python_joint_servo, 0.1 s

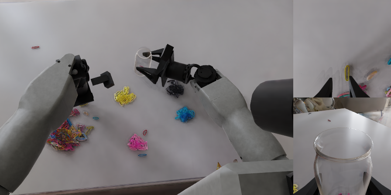R joints -11 -9 27 70 -6 5 42, 599 77 57, 42 89 -18, 91 -42 0, 54. L joints 12 42 -33 -96 -42 45 80, 485 277 25, 1 0 -100, -96 -29 -1, 21. Camera 98 165 938, 39 -10 -92, -7 -99 7
right.servo_j([-0.198, -0.157, 0.464, 1.227, -0.104, 0.093, 0.734])
right.gripper.move(0.054)
left.servo_j([0.210, 0.739, -0.583, -1.675, -0.737, 0.785, 1.400])
left.gripper.move(0.021)

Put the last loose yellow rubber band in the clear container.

right.gripper.move(0.050)
left.servo_j([0.192, 0.716, -0.565, -1.660, -0.763, 0.771, 1.417])
left.gripper.move(0.022)
